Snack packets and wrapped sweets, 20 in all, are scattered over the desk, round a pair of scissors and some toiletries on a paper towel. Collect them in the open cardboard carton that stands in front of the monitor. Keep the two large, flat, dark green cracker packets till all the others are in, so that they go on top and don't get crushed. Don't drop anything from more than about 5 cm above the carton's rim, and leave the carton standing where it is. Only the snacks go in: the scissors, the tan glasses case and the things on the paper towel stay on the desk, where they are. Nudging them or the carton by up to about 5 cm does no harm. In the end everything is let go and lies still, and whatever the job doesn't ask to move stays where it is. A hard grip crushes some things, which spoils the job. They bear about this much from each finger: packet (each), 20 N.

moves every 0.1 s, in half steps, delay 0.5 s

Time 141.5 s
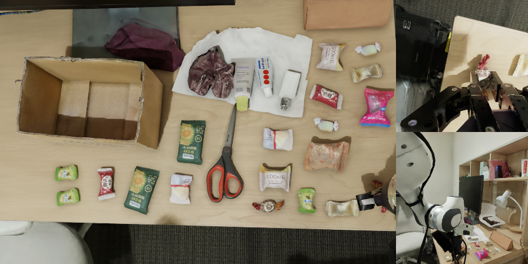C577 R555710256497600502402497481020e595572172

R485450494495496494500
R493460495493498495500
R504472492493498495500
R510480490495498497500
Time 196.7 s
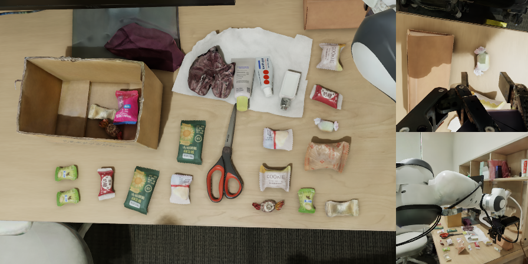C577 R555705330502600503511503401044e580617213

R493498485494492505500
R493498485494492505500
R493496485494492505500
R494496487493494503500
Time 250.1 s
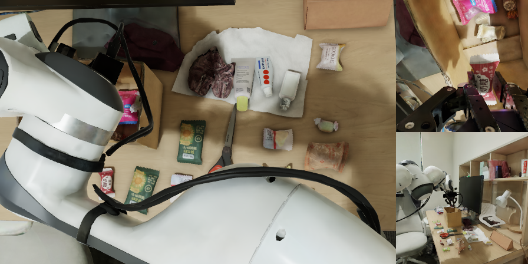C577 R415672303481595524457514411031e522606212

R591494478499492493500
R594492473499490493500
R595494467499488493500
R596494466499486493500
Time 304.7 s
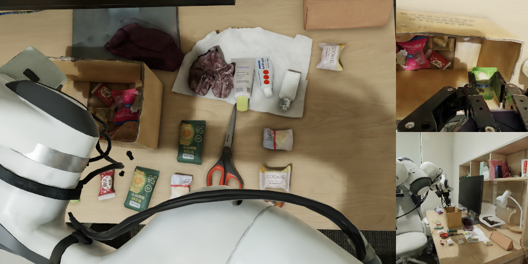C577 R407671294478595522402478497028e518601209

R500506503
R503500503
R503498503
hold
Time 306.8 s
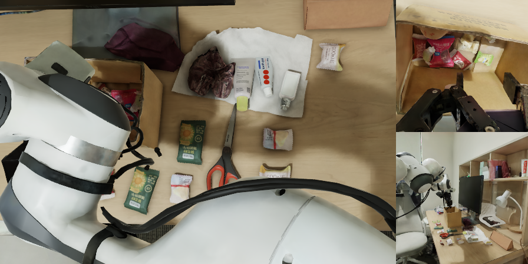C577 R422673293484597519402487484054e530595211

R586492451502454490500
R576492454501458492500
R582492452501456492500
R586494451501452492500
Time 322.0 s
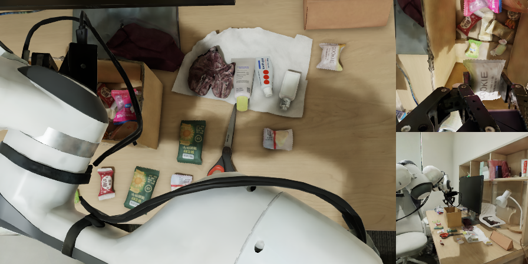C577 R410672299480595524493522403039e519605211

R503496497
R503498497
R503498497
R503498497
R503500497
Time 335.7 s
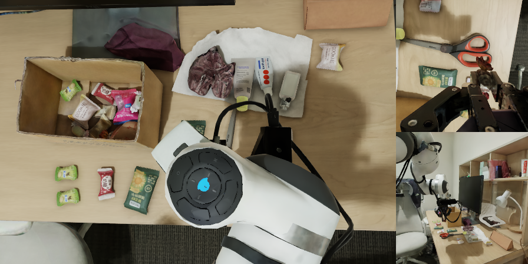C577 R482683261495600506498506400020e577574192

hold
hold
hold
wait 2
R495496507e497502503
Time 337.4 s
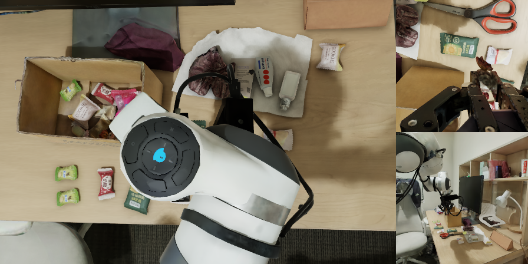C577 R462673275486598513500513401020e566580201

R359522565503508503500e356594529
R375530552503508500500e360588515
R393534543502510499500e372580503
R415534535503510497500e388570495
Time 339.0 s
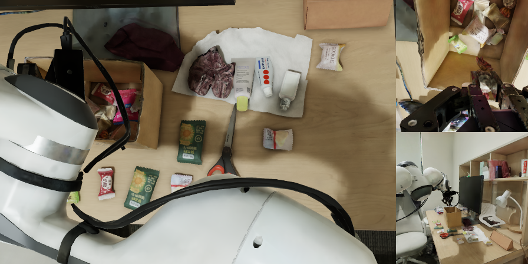C577 R406671296478595522498523403020e518607211

hold
hold
hold
hold
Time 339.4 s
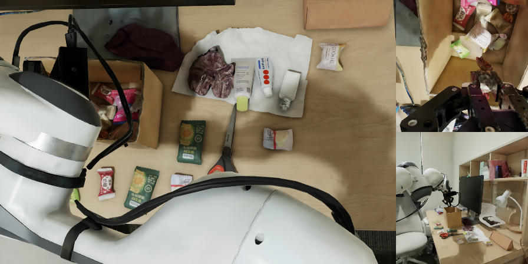C577 R407673297479595523497523403020e518608212

hold
R502498499500498500540
R502496499500498500540
R519488498499498498538
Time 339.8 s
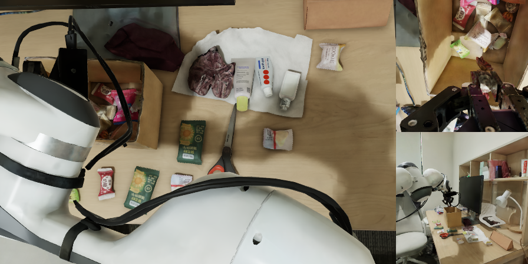C577 R407673297480595523496523403020e518608212

R536480494499500498528
R565482491496500495519
R591488486495500494510
R599494479495498494500
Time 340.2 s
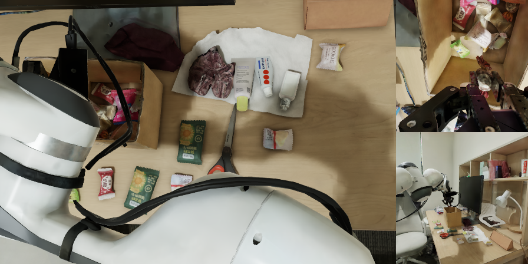C577 R406673297479595523496523403032e518608212

R607498473494498492500
R609502466494500492500
R609502461491500492500
R582502462494500492500
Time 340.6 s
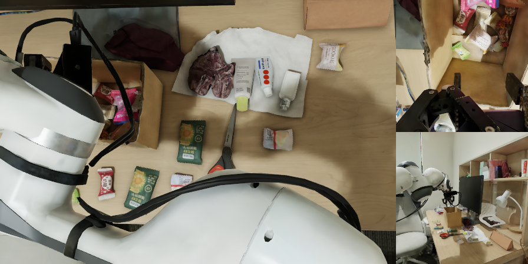C577 R411671298480596522495521402061e522606213

R584500461494500492500
R588502460494500492500
R600500461492500493500
R580500466495500494500
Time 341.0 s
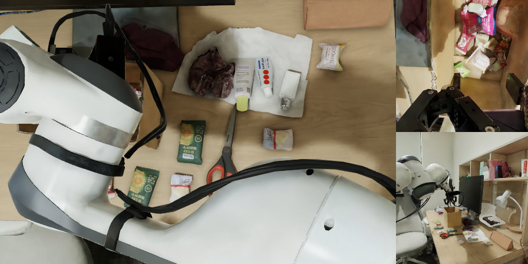C577 R425671298482597519495519402061e533602214

R586502467494500492500
R589506464494498492500
R595508462494498492500
R602518464492498493500
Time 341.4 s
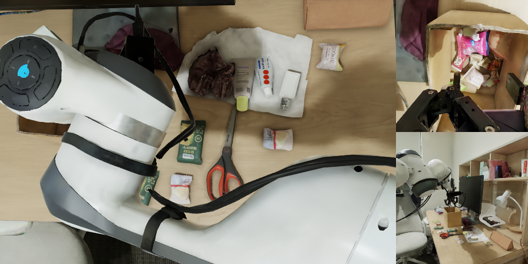C577 R436671296485597517495516401061e543598214

R605528464491498492500
R600536465491496492500
R596542463491496492500
R592542464492494493500
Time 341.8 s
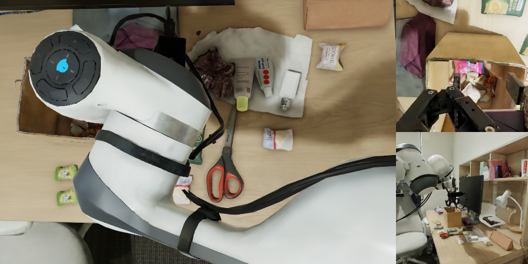C577 R448672294487598514494514401061e552596213

R592544464492494493500
R567530472496494495500
R568532473496494495500
R570536475496494495500
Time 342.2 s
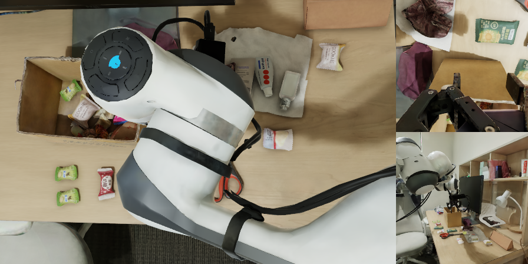C577 R463679292491599510492509401061e562594211

R581544476495494494500
R565534481496494495500
R569536480497494497500
R571538479497494497500
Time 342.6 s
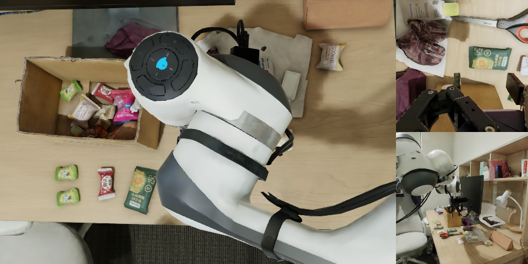C577 R473683290494600507492506401061e568594210

R581544479496494495500
R561534484499494498500
R564536484499494498500
R561536484500494497500
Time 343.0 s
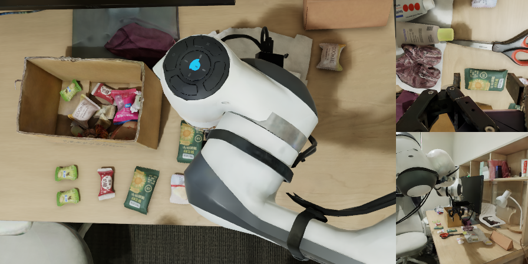C577 R483689288497600503491503400061e572595208

R564540484502494499500
R554534485500494500500
R547530485501492502500
R538524487503492503500
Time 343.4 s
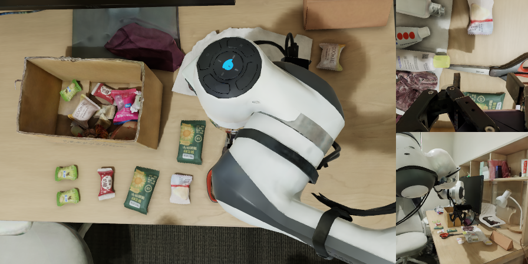C577 R493695286499600500491500400061e577595207

R532522489504492505500
R525520490504492505500
R521518491504492505500
R512512490504492505500
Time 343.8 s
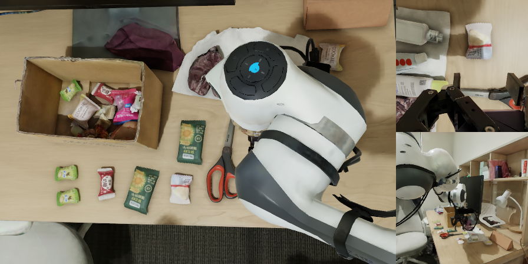C577 R502700285502600498490498401061e581595206

R511512491504494505500
R511512491505494506500
R514514492505494506500
R515514490504494505500
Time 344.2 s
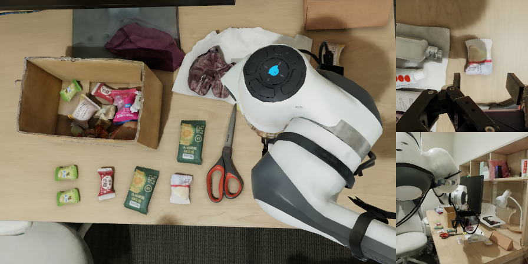C577 R507702285502600498490498400061e583595204

R511510491504492505500
R504508492504492505500
R499506493504492505500
R498504494504494505500
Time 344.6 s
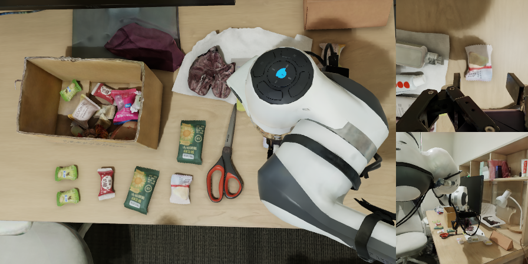C577 R509703284502600498490498400061e584596204

R498504494504494505500
R498504494504494505500
R501502494504494505500
R503500495
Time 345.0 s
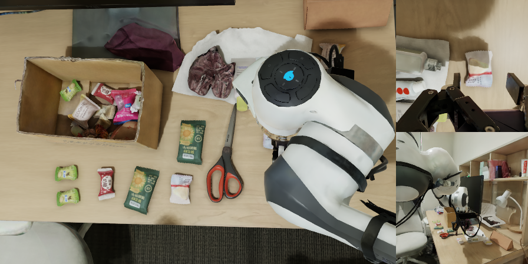C577 R510704284502600498491498400061e585596203

R506496498
R506494498
R503494500
R500496500
hold
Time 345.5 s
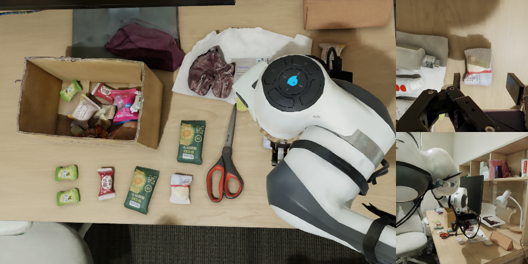C577 R509706283499600499493499400061e586595203

hold
R497502500
R494502499
R494502499
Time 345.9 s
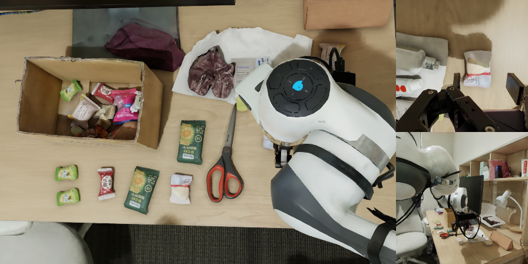C577 R511705283500600501494501400061e586594202

R494500499
R496500501
hold
hold
hold
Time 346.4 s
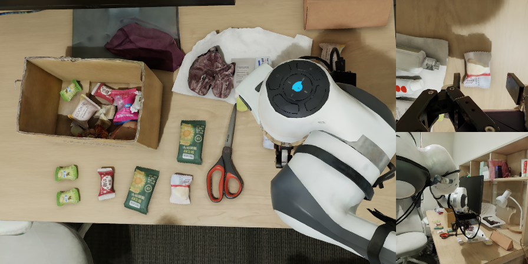C577 R511705283500600500494500400061e586594202

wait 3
R498520507
R495536509501498502500
R493540511
R492542509
R492540509
R493538508
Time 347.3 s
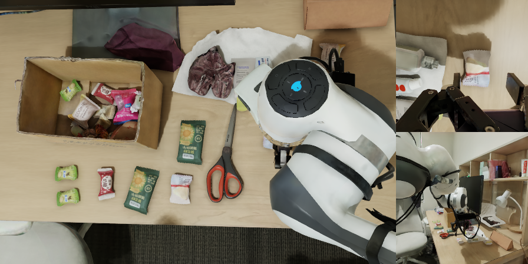C577 R510706283500600500494500400061e585594202

R493536508
R493534508
R492526506
R492524506
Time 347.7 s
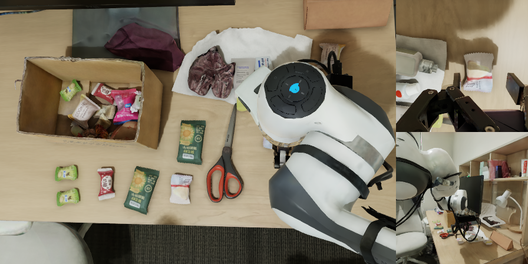C577 R510710283500600500494500400061e584595204

R493522503
R496522501
R496520498500500500500
R496518498
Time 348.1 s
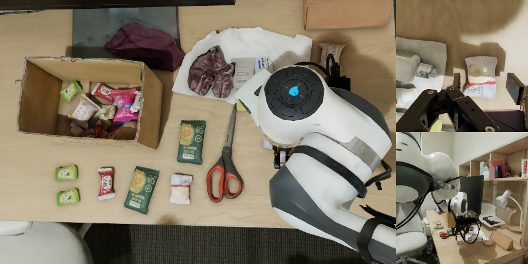C577 R510713284500600500494500400061e584597204

R494514499
R493512501
R494510502
R494510502
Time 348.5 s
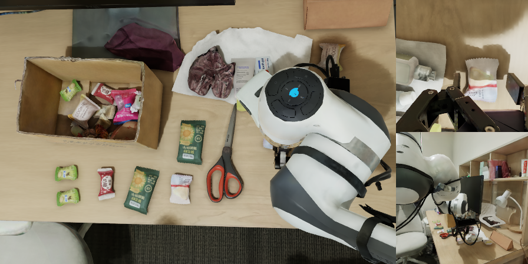C577 R511715283500600500495500400061e584598205

R496508501
R496502501
hold
R498494501
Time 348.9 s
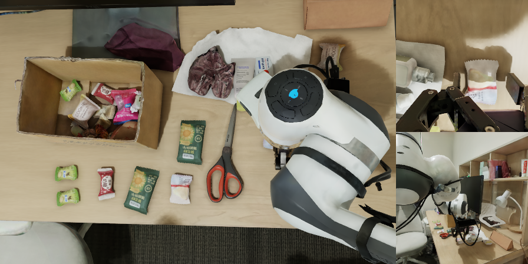C577 R511716283501600500495500400061e584599205

R500494500
R502496499
R505498496
R505498496
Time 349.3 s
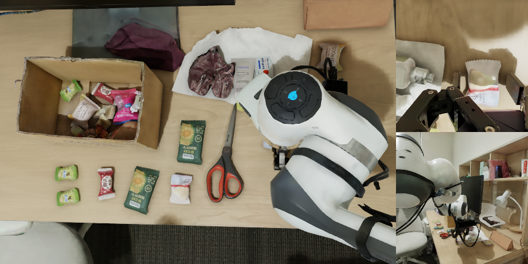C577 R510718283500600500495500400061e585600206

R505500496
R503498497
hold
hold
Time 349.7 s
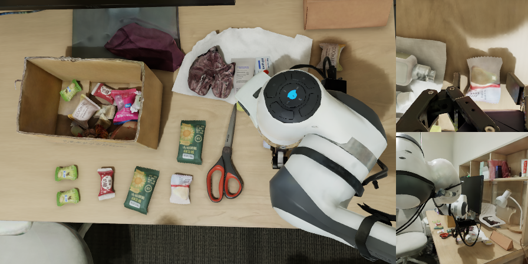C577 R509717284499600500494500400061e585600206

hold
R502500499500500500481
R502500499500500500481
R502500499500500500484
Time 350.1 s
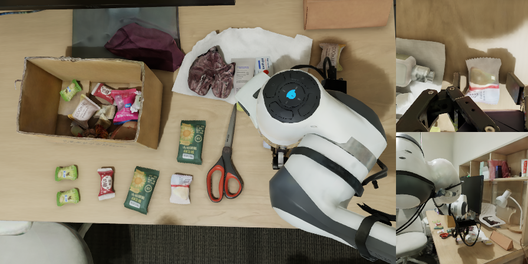C577 R510717284500600500495500400061e585600206

R502500499500500500494
hold
hold
R502490499
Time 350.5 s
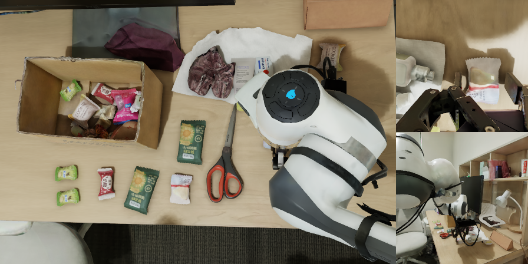C577 R510717283500600500495500400048e585600206

R500478500
R491458502
R483442501
R463424505
R445410508500500500500
R433404513503500500500
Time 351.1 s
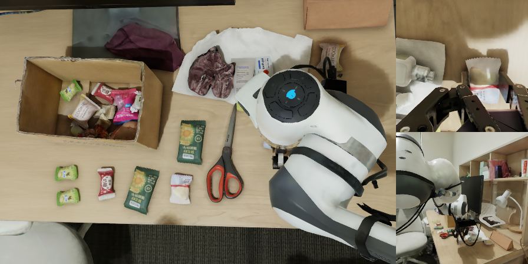C577 R510716284500600500495500400042e585600206

R429404516
R437420515503500497500
R449434513
R463454512502502499500
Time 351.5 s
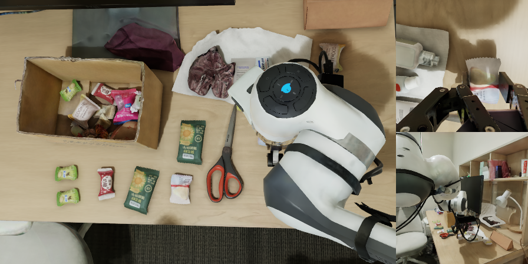C577 R505707285498600500495500400042e584598205

R475466510
R488478507
R495486504
R500492503
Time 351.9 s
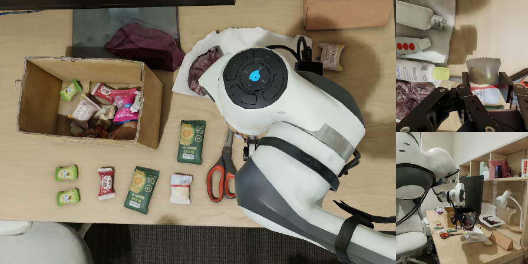C577 R494695287498600503496503400042e580594205

R498494501
R498494501
R500494503
R503496503
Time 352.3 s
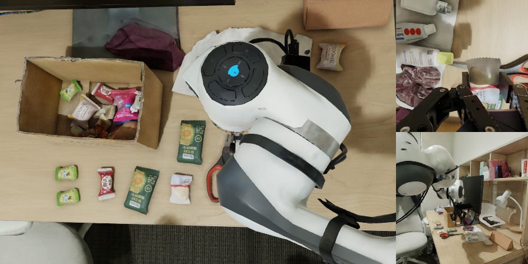C577 R491691288497600504495504400042e577593206

R503498503
R504502502
R504504502
R503504500
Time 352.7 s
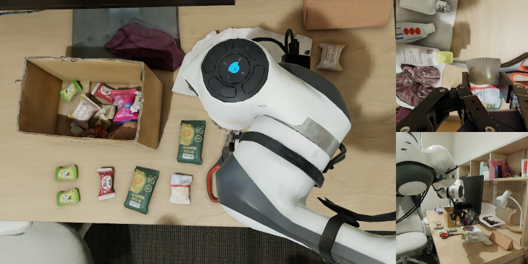C577 R491691287497600503494503400042e577592206

hold
hold
hold
hold
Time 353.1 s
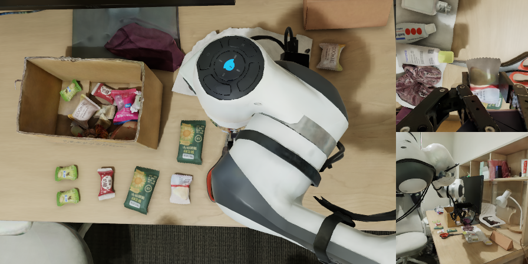C577 R491690288499600503494503400042e576591206

R477488506
R456474510
R421454517503498503500
R398436523
R385426526504500502500
R380420527
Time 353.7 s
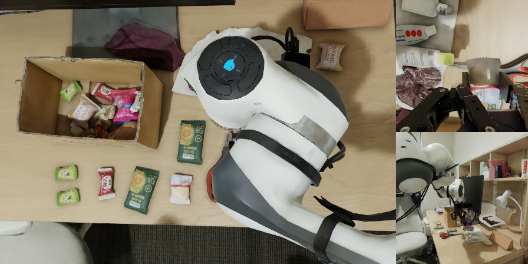C577 R491690288499600503494503400042e574591206

R393432527504504502500
R408444526503506503500
R428462522501508502500
R432480524500508503500
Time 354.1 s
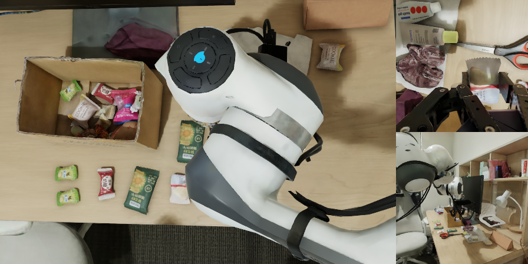C577 R475681291496600505497505400042e565591209

R429494526498510501500
R425506525497510503500
R419518524497510503500
R422526524495510504500
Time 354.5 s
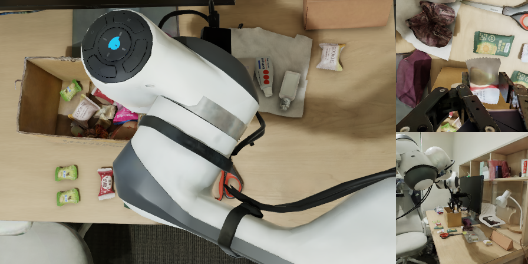C577 R461672294494599509499509400042e555591211

R432532524495510504500
R454534522494510502500
R468544521496510501500
R481550521496508501500
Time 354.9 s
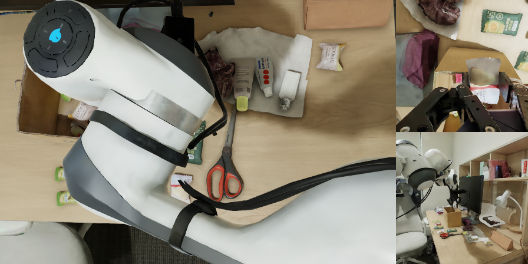C577 R449667297494599512499512401042e545593212

R488554520497508500500
R491554518497508500500
R495552517497508500500
R497552515497506500500
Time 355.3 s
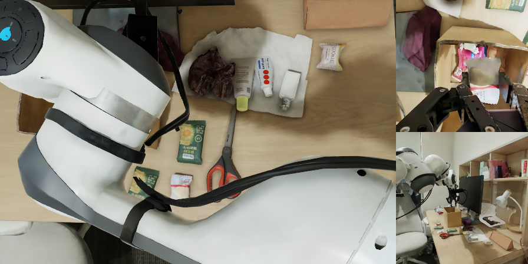C577 R438666298492599512498512401042e536596212

R498554514497506500500
R500556513496506498500
R500556513496506498500
R503552513499506498500
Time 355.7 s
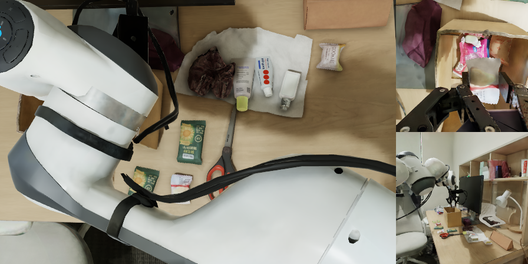C577 R435668299491599512497512401042e532599213

R507548512499506498500
R509544511499506498500
R510542512499506498500
R509540511497506500500
